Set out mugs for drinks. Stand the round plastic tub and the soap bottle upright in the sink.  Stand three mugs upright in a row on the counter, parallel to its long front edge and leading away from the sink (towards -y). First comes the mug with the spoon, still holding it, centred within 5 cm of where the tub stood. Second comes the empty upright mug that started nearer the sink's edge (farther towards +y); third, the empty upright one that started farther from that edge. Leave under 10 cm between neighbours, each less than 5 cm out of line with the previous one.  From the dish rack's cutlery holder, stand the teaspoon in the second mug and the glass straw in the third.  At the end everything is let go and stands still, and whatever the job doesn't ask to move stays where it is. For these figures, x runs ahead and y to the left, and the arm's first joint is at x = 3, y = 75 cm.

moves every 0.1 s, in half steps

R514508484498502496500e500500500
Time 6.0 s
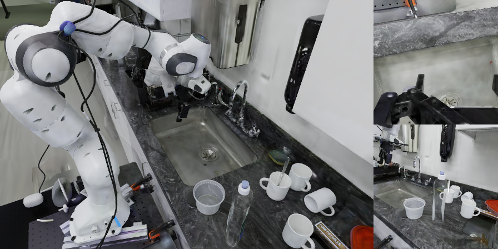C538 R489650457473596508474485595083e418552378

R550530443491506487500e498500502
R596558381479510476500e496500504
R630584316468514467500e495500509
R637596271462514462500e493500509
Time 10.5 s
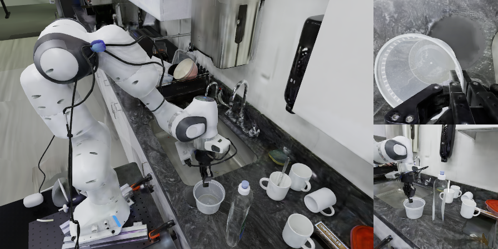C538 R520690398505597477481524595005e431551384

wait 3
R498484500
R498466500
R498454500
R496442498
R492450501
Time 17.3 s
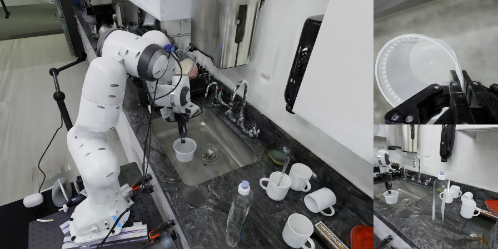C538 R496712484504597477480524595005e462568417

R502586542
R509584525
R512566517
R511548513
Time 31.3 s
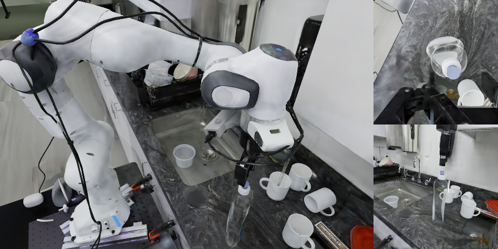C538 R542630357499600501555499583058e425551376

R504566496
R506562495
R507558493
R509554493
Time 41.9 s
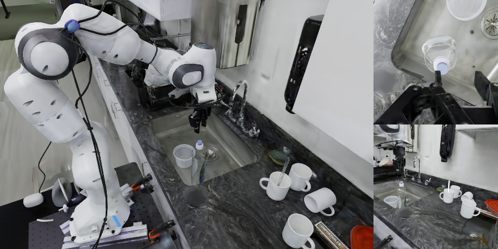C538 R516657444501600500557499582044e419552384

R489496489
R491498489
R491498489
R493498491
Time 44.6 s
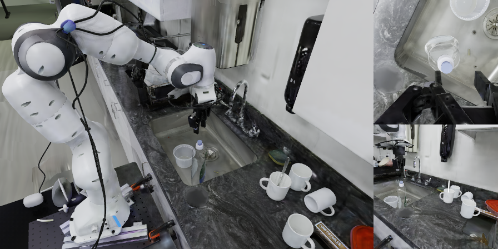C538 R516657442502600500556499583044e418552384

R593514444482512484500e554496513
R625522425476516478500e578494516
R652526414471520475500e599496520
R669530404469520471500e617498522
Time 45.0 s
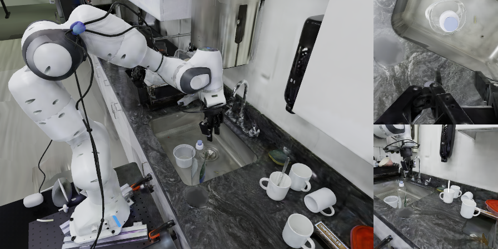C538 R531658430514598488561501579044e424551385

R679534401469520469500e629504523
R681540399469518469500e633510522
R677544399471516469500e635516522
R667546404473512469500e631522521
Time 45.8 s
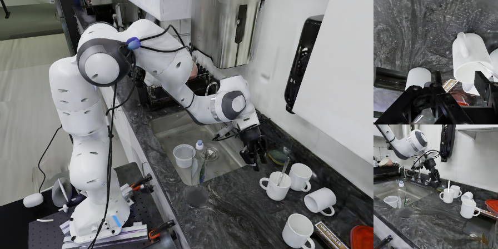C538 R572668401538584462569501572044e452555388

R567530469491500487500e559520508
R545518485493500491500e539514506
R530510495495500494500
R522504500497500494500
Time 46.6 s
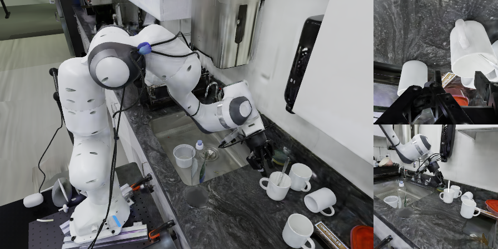C538 R578671398542581460569500572044e457557389

R510506499
R508504499
R504502500
hold
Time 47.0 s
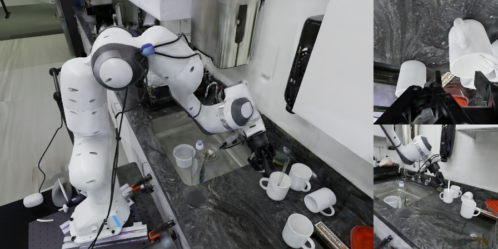C538 R580672398543581460569499572044e458557389

hold
hold
hold
hold
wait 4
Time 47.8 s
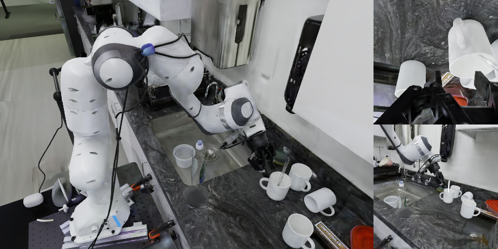C538 R580672398543581460569499572044e459557389

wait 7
R509516489498500500495
R520532478498500500495
R527548473500500502494
R535560472
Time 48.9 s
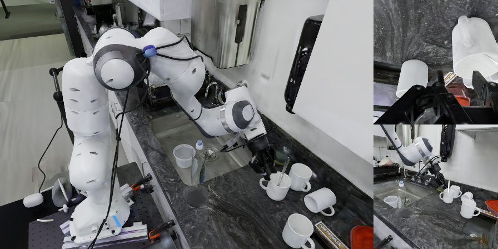C538 R580674395543581459569500572037e460558389

R540564474
R544562475
R544558479
R544554481
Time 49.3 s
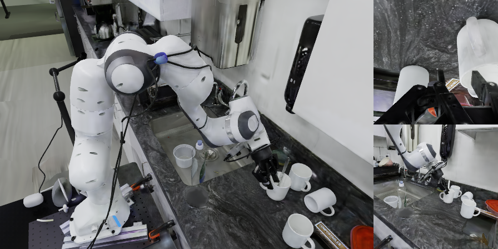C538 R584682391542581459569501572036e466561389

R537540488
R530528495
R522518500500500498464
R518512500500500498464
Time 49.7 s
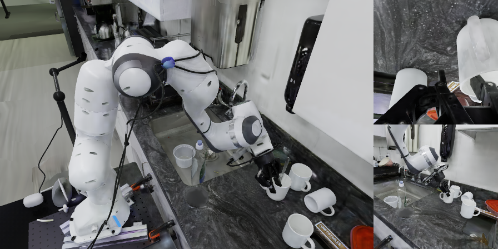C538 R586685390542581459569500572029e470563389

R514510501500500500466
R508508499502500500475
R504504500502500500484
R498502498500500500492
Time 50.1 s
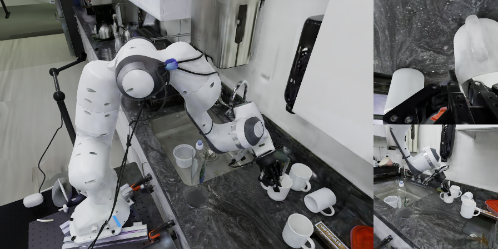C538 R588686390543581460569500572009e471564389

R496502500500500500492
R496502500500500500492
R496502500
R496502500
R496502500
R496502500
R496486500
R496468500
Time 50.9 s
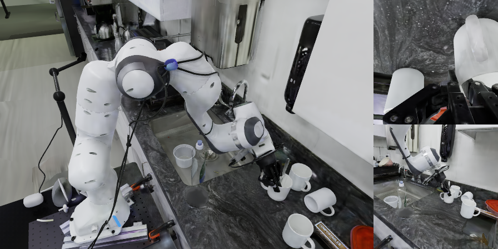C538 R588686390543581460569499572009e471564389

R496456500
R496442500
R496444500
R496446498
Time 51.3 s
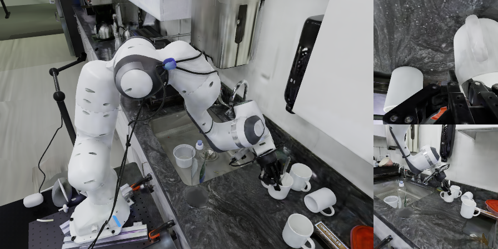C538 R589684391543581461569498572009e471563389

R494456497
R491462495
R489466495
R489466495
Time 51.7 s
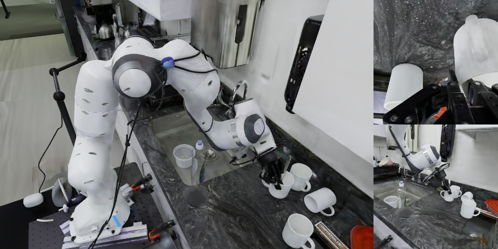C538 R589682390543581460569498572009e470563389

R492468497
R492476499
R492490499
R492500499
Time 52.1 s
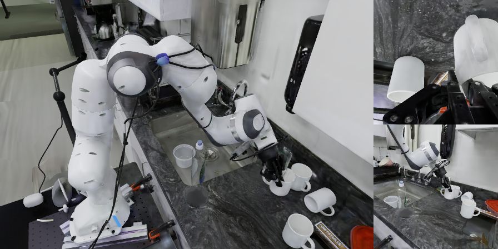C538 R588678390543581460569499572009e467561388

R494506501
R498508500
R502504502
R504502502
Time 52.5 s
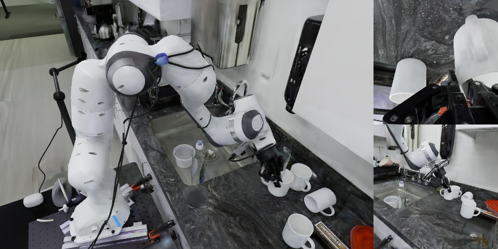C538 R587678390543581460569500572009e467561388

R504500502
R504500502
R504500502
R504500502
R504500502
R504500502
R504500502
R504500502
R504500502
R506500499
R506500499
R504502500
R504502500
R502504502
R502504502
R474504501500508500492
R445502498500514500492
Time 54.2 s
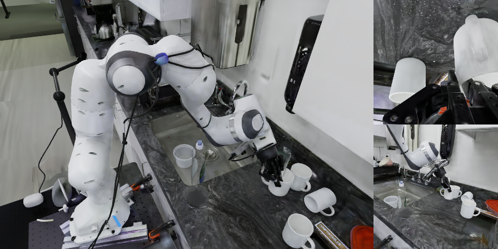C538 R587678390543581459570499571009e466561388

R417502493500522502492
R392498487498526502492
R378488484498528502492
R370482483498528500492
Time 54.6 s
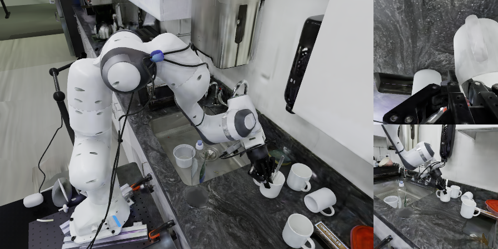C538 R577680390537581455578499563009e462559389

R368480484498528500492
R366480484496528500492
R396482485496522500492
R396482487498522500492
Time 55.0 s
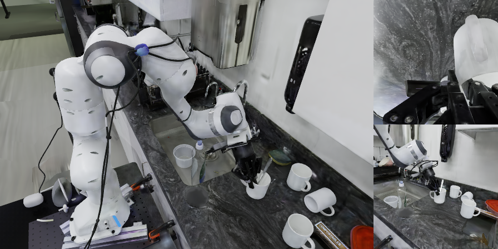C538 R563680389531581451585499552009e454555388

R394482485498524500492
R384484484498526500492
R404484486496520500492
R400482486496520500492
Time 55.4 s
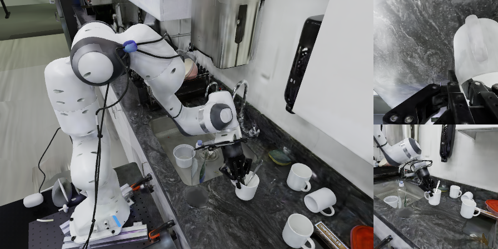C538 R551680388525582448591499542008e447553387

R396482485496522500492
R384482484496526500492
R406482486496518498492
R404480484496518498492
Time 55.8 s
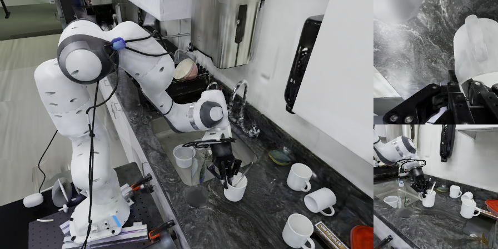C538 R539680388519582446595500533008e441552386

R398480482496522498492
R386482482496526498492
R410482483496518498492
R406482484496518498492
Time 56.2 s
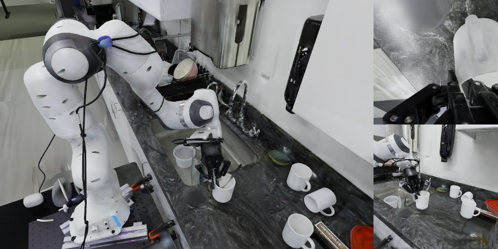C538 R527680387513582444598500522008e434551385

R402484482496522498492
R400486482496522498492
R422504484496516498492
R444522486496510498492
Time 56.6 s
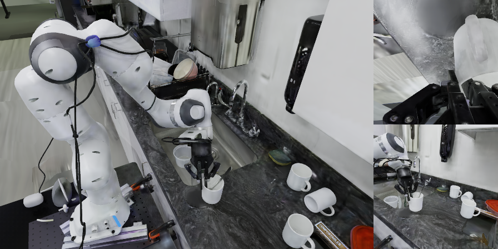C538 R517680386507582443599500513008e428551383

R464528486496506498492
R477530488
R487520491
R493512493
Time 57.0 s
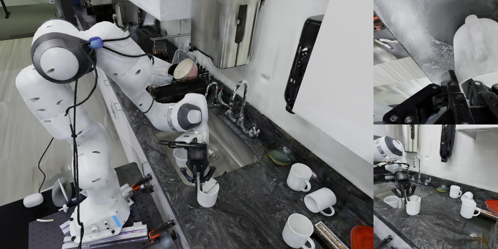C538 R513684386505582443599501510008e429551384

R497504490496498496528
R499500490496498496528
R499498490496496496526
R499498490496496498518
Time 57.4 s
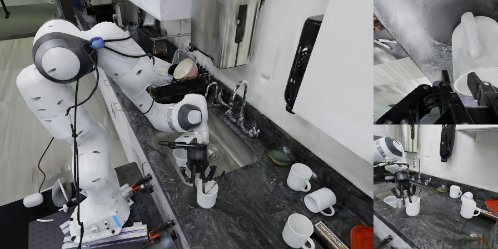C538 R514685386506582442599500510030e429551384

R497500490498498498510
R495500490
R493500493
R494500497
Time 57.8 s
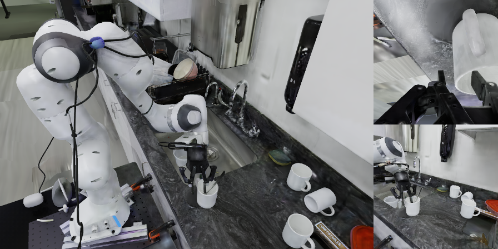C538 R514685384506581442599500511036e429551384

R496500498
hold
hold
hold
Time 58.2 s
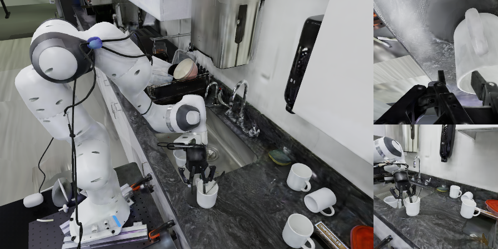C538 R513685384507581442599500511036e428551384

hold
R499476514
R499452526
R497410526
R495374525
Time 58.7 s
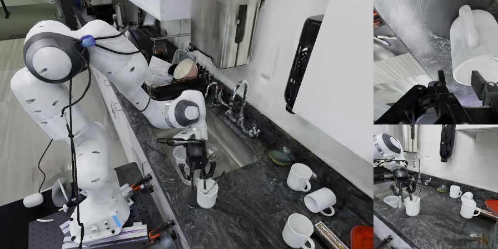C538 R514679386508581442599498511036e423551382

R494352519
R491344515
R489368511501498506500
R487394511501498508500
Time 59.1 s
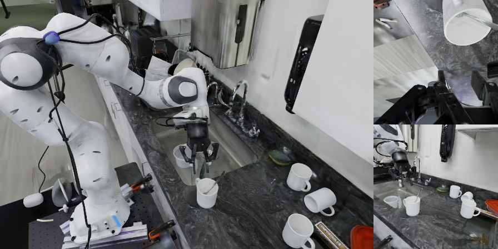C538 R515658387510580441599495511036e410553378

R485436512501498510500
R485468514503500512500
R488490515503500512500
R490498515501500512500
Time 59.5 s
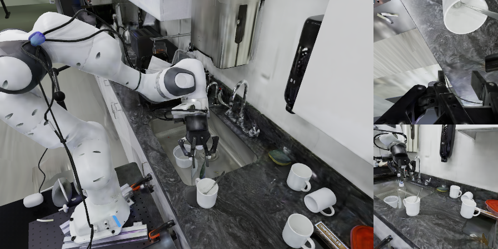C538 R514652386511580441599495511036e406554376

R491498515501500512500
R491498515501500512500
R495498515501500510500
R499500510501500506500
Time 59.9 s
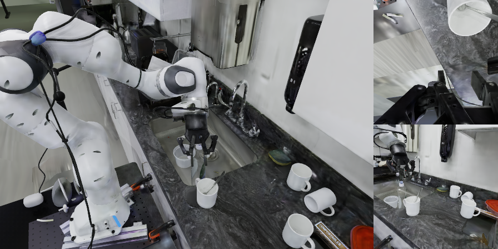C538 R512651388508581441599499511036e407554376

R503502506
R502504502
hold
hold
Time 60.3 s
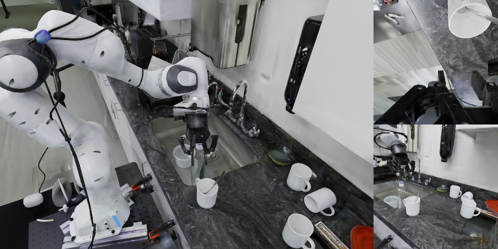C538 R513652389506581441599500511036e409554377

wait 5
R514496501500498498500e504500500
R555492506499490494500e529492507
R616490516497476488500e568486519
R686494529492462483500e616480536
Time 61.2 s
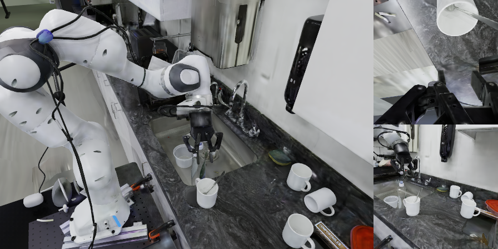C538 R521649390513580442598496517036e412553377

R744508541486450481500e667482555
R783528553482442482500e706492571
R716536544485456490500e671498561
R722556549481452494500e682516568
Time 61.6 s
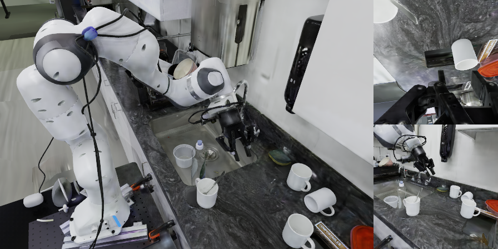C538 R554650395535574443591488541036e433552384

R733570560477442492500e686536571
R749584571473430493500e695556574
R682576554479448496500e649548559
R664592553478448500500e643562558
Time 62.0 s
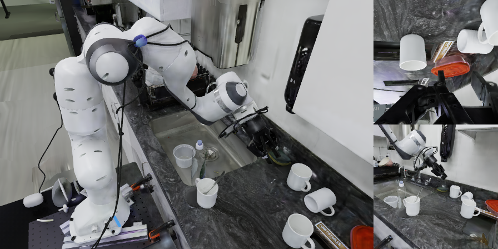C538 R584659401554566447575490565036e455557392

R644594555478448502500e626566553
R626590555478448502500e612566549
R595580544482458504500e586556537
R558558532490472505500e557540524
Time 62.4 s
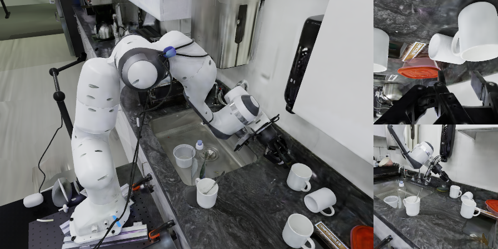C538 R600669406563562453561498579036e469564398

R531536525494482505500
R516518518498488502500
R506512516498490502500
R501514514500490502500
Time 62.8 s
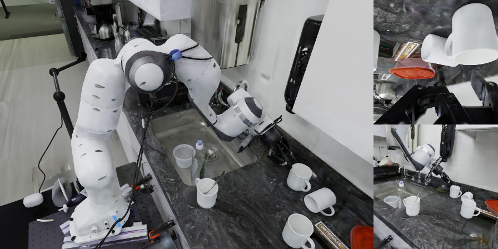C538 R603671408565561454558499581036e472566399

R499516512500490502500
R499516508500492502500
R496514502
R496510500
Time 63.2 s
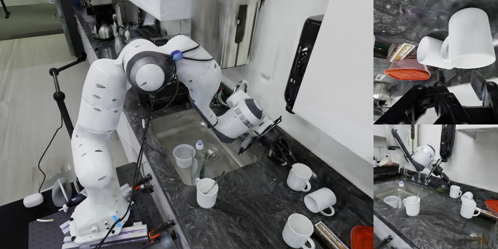C538 R604672409566561456555500583036e473567400

R496504500
hold
R496498498
R496498498
R496498498
R496498498
R496498498
R498498498
hold
R498498498
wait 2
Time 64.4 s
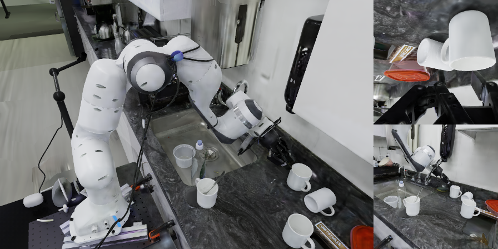C538 R603673409566562457555500584036e473567400

hold
hold
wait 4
R515514490
R530526481
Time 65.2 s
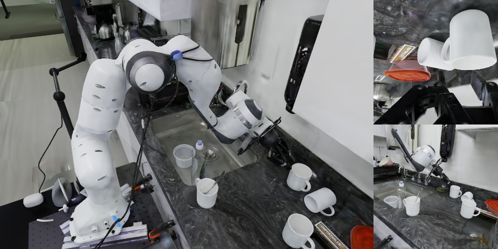C538 R603673409566562457555500584036e473567399

R542538474
R553548472
R560550476
R564550481
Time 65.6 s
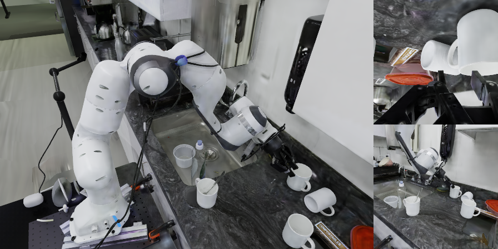C538 R606677403565563457555500583036e477569399

R565546485
R563544485
R554534492
R542524498
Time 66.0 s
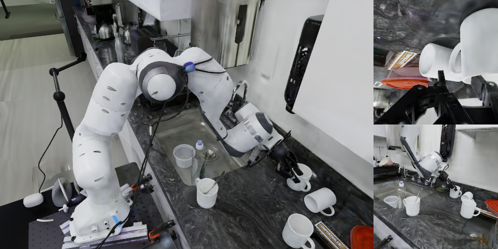C538 R611682401565563457555500583036e481573399

R533516505498500498464
R527510507498500498464
R525508505498500498467
R523510506498500498476
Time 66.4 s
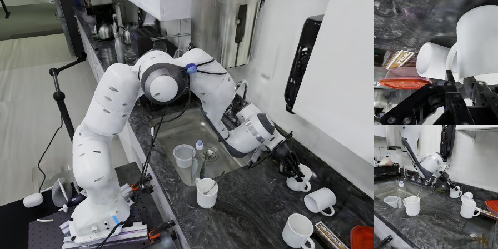C538 R613682401565562457555500583012e483574399

R519512504498500498485
R512512503498500500491
R506512501498500500491
R500512500500500500491
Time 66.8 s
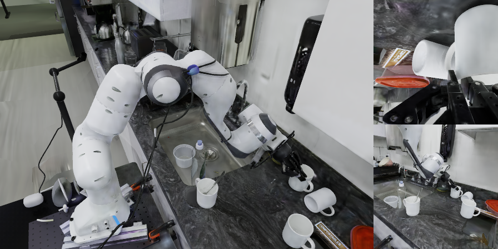C538 R616682401566561457555500584009e484576400

R496512500
R494512501
R494512501
R494512501
R494494501
R494478501
R494464501
R494452501
R494452501
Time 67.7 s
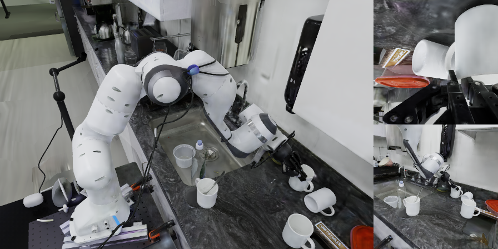C538 R616682401566561457555500583009e484576400

R494452499
R492454499
R492456499
R492456499
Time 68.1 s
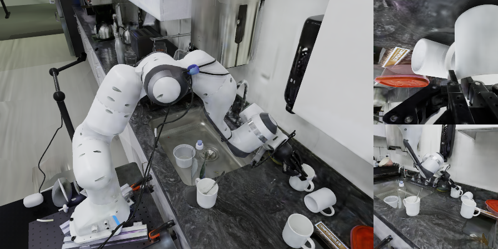C538 R616682402566562457555500583009e484575400

R492456499
R490460499
R488470497
R485486495
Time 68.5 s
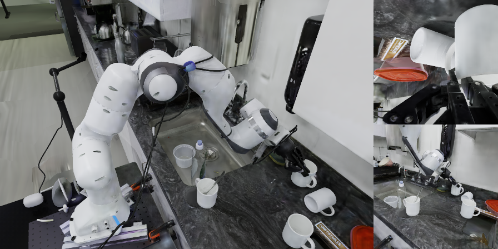C538 R616676402567561457555499584009e482573399

R487500495
R492508497
R498508498
R502506498
